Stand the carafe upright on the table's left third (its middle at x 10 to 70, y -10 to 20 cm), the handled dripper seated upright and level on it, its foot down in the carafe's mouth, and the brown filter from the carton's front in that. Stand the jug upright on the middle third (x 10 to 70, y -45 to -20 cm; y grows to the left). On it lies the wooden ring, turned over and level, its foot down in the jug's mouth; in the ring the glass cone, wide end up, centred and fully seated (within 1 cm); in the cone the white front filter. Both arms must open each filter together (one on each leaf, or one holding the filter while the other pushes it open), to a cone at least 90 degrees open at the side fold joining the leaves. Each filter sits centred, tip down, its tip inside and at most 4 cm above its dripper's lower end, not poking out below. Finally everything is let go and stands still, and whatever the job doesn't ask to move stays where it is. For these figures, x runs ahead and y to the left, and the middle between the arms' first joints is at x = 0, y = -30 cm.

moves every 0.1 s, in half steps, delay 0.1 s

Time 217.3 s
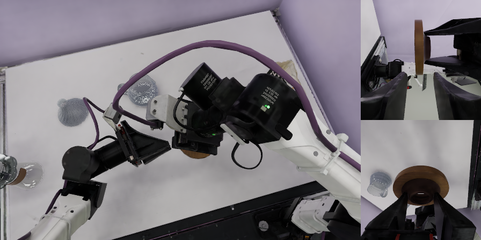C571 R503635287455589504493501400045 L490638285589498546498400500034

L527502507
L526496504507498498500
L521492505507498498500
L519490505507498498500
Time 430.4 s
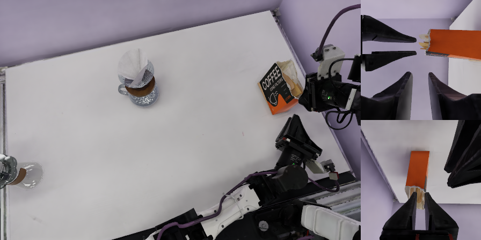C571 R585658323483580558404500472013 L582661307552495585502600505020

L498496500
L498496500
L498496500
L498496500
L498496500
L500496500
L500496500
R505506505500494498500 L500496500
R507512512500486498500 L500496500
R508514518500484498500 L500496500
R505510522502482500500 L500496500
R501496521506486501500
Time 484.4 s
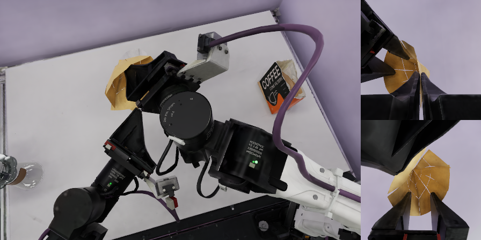C571 R476594309458515590437424483019 L478608292558492581488598518001

hold
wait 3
R509500488
R517496475
R525494465
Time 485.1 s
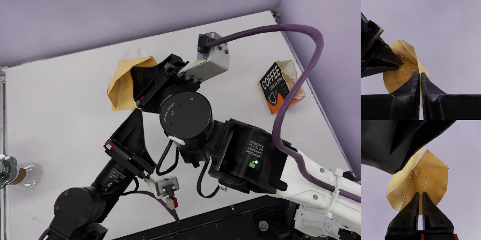C571 R476594309458515590437424483004 L478609292558493581488598518001

R533488459
R541484461
R542488465
R537498470495502495500
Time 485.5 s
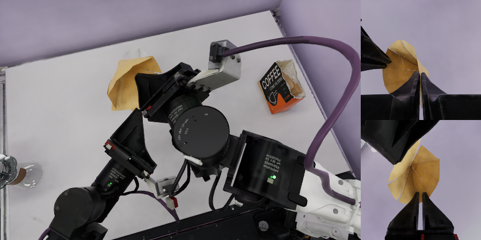C571 R480590303457512590439423482004 L478609292558493581488598518001

R531506475496502493500
R526512480494502490500
R523510483496502493500
R522508485496500493500
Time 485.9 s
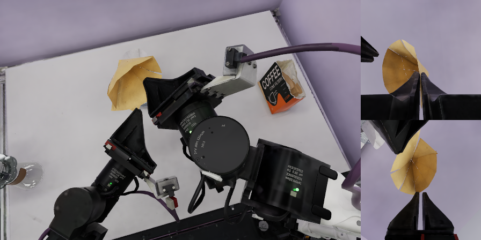C571 R483588300458513590439423483004 L478609292558493581488598518001

R522500485
R522498485
R520498485
R516498487
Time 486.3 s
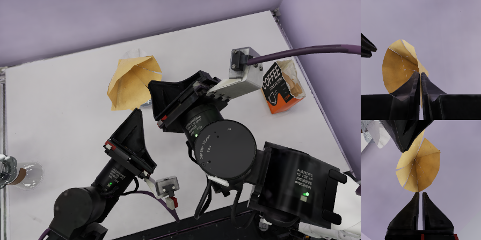C571 R486588299458514590438424483004 L478608292558492581488598518001

R513498491
R510500492
R508500494
R508500494
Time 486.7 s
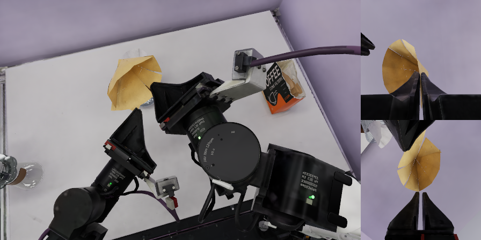C571 R486588298458515590437424483004 L478608292558492581488598518001

R508500494
R508498494
R507496496
R504498499
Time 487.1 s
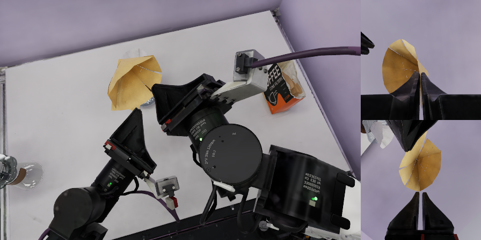C571 R487588298458516589437424484004 L478608292558492581488598518001

hold
hold
hold
R527498499500500500540 L483496496501496490500
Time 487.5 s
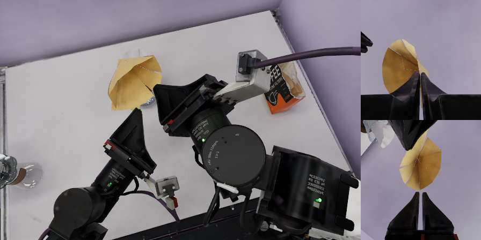C571 R488588297458516589437424484004 L478608292558492581488598518001

R557496496500500498540 L463494491501492480500
R582496494501500496540 L450492487501490473500
R594510495502494484517 L436490486501486465500
R589528500501488471512 L427488488502484459500
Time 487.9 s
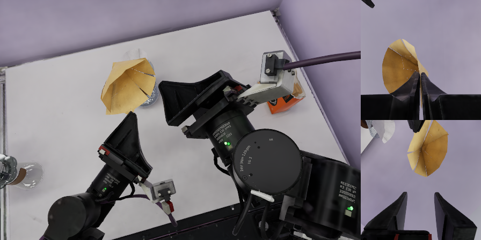C571 R496584296459514590439423484052 L475607290556487582495598520001

R559546503499486463500 L436492492501484463500
R545562503498482452500 L430492492500484459500
R536572503498478444500 L422490490499482454500
R546576507497476437500 L408492487501480449500
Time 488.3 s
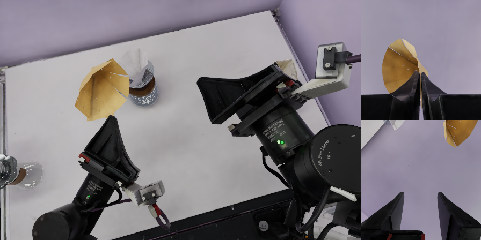C571 R510583296459515590432429481059 L466605288548477585509597522001

R554570506498474435500 L404490482501478447500
R558566500499472438500 L405490482502478445500
R556560498499470438500 L405494482500478444500
R556554498499470440500 L406498480500480444500
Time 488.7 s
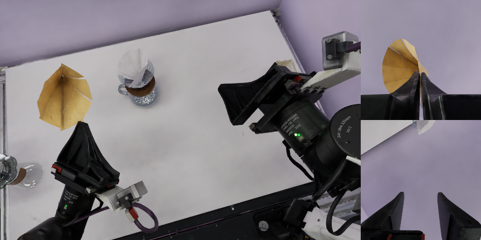C571 R521591299459527587417449476059 L452602284533465588528592526001

R556552500501470440500 L404504480498480444500
R532538498499474454500 L405510478498480444500
R512522495501478471500 L406514478498480444500
R494510492500482485500 L407520476498480444500
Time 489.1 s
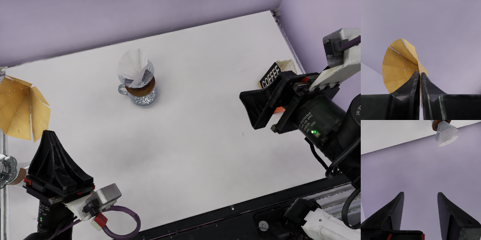C571 R531597299461537584409471470059 L439599280514456589547582533001

R490504498500488492500 L407524476496482443500
R490502499501490496500 L408528472496482443500
R491500502500492498500 L410536473494482443500
R491502504 L414548474492484444500
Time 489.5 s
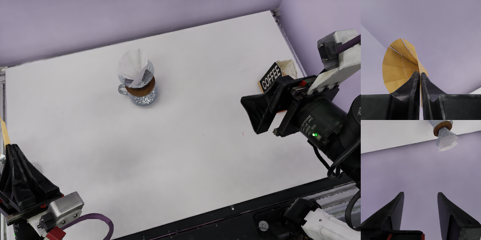C571 R531598298458539582409475466059 L425597273494450586562566543001

R493500504 L413556476490484444500
R495500505 L438558492484490457500
R497500505 L441560489486490457500
R497498505 L438560484487492455500
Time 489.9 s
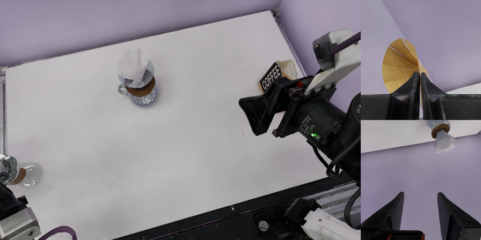C571 R530598298456540581410475464059 L412597266475450583570550551001

R499496504 L448552487487492462500
R499496504 L441550479490490458500
R500494502 L443552481489494454500
R500494502 L454544486491496463500
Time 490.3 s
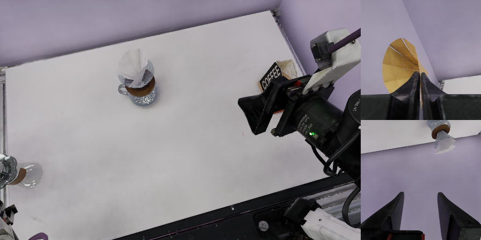C571 R530598298456541580410475464059 L403602261461456581574538556001

R500494502 L446538476494494459500
L456530478498500460500
L458524479499500465500
L464524480500502469500
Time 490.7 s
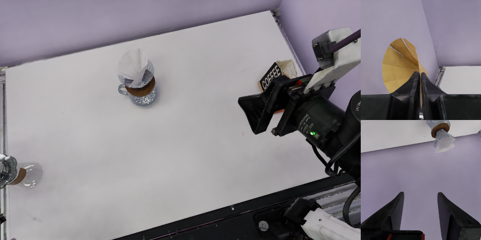C571 R529598298456540581410475464059 L393607255447464577574526562001

L479528493498508475500
L486528497499510479500
L488524497498508483500
L493526502497508487500
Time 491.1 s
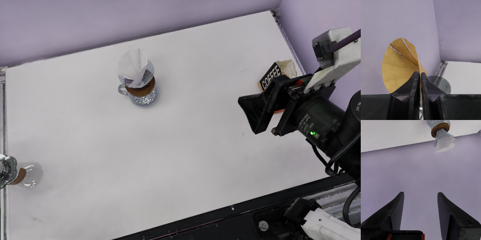C571 R529598298456539581410475464059 L387609251443468576574519564001

L493532504497506489500
L492536506497506489500
L488538505496504491500
L487534503498502491500
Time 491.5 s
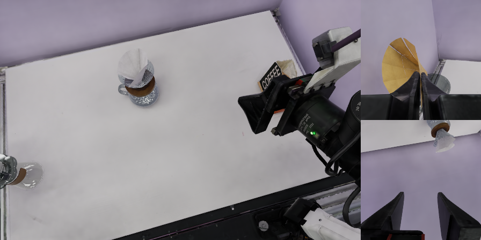C571 R529598298456539581410475464059 L386612251444470577576517563001

L487528501498502493500
L491522502500502494500
L493518502500502494500
L497516505500502494500
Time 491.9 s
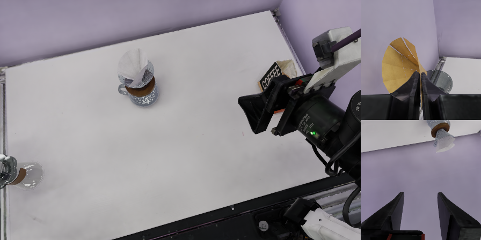C571 R529598298456539581410475464059 L385614250443471577576517562001

L497514505500502494500
L495514505498500493500
L495516503498500493500
L493516502498500493500
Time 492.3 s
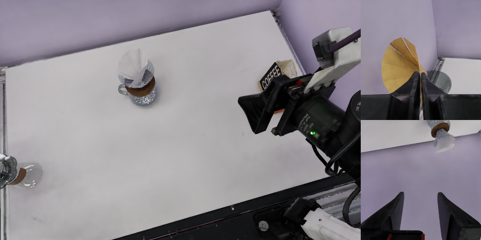C571 R529598298456539581410475464059 L386614250444470577577517562001

L493514502
L495512503
L495510503
L497508503
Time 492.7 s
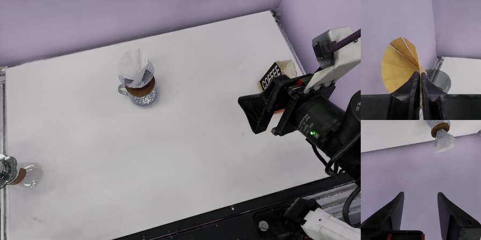C571 R529598298456539581410475464059 L385615250444471577577515562001

L498506501
L500504500
hold
hold
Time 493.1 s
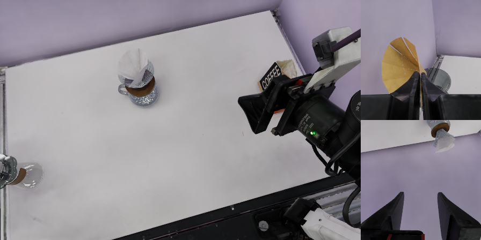C571 R529598298456539581410475464059 L385616251443473578577515562001

hold
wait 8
L502504500
L504512501
L504518501
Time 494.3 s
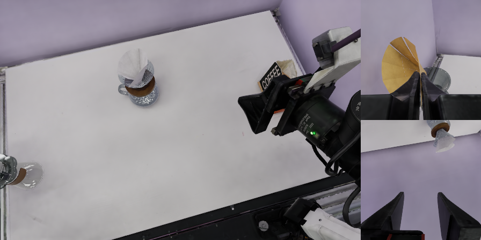C571 R529598298456539581410475464059 L385616251443473578577515562001

L501522502
L501514502
L501510502
L504508501503498505500
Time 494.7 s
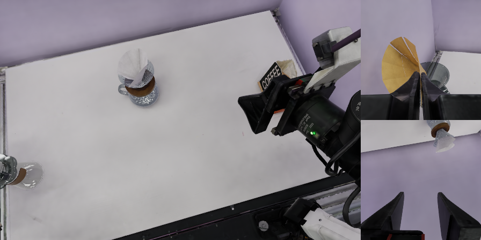C571 R529598298456539581410475464059 L385620251443475578578514561001

L504506501503498505500
L502500500502498507500
L499494498502498507500
L499492498502498507500
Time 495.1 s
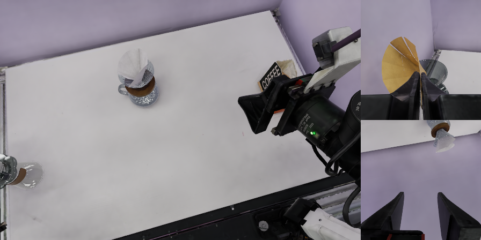C571 R529598298456539581410475464059 L386622251443475579578514561001

L499494498502498507500
L500494500502498507500
L499496498
L500494498
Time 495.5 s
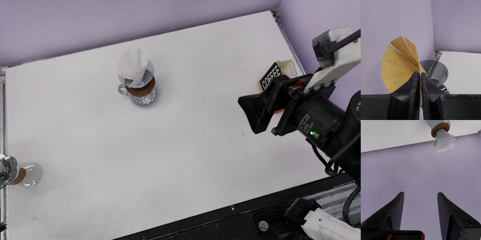C571 R529598298456539581410475464059 L386622251443474578578514561001

L500494498
hold
hold
hold
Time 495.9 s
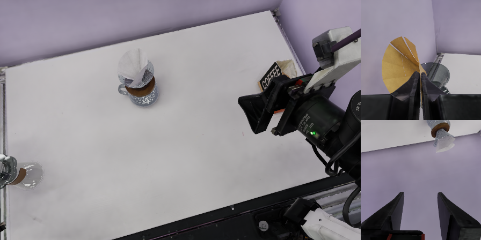C571 R529598298456539581410475464059 L386621251443472577577516562001

hold
R500502500500500500460 L501474502
R500502500500500500460 L503446503
R500502500500500500460 L514420510500502502500
R500502500500500500486 L523402514498504508500
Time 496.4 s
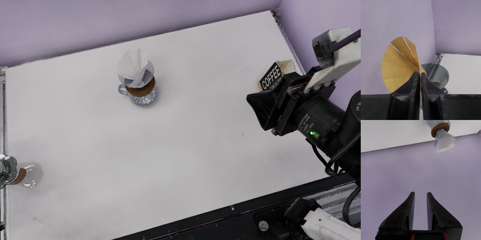C571 R529598298456539581410475464018 L386618251444471578577516562001

R500502500500500500491 L542426529497508518500
L554458539494508525500
L543484534492504523500
L542482531495502530500
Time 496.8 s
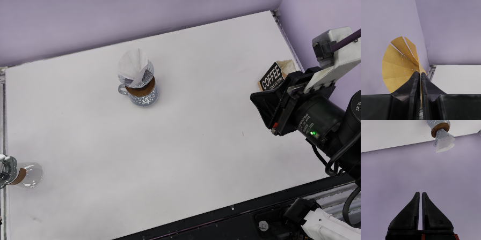C571 R529598298456539581410475464003 L396607257455466583581523554001

L538480530495498534500
L530486528496498530500
R486496498500504508500 L542490538496502532500
R474492497500506516500 L542488538497500536500
